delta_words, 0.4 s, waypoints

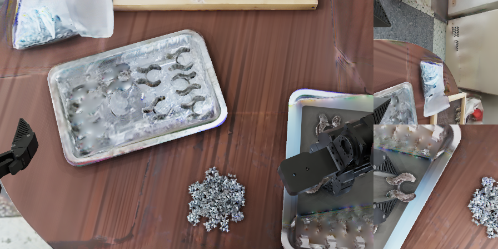R 242 928 217, 0 100 0, -38 0 92, 36. L -313 816 272, -6 59 81, 99 -3 10, 108. Camera 945, 0 95 31, 100 0 0

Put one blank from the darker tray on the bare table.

R left 20 up 37 away 43 tipaway 0 close 36
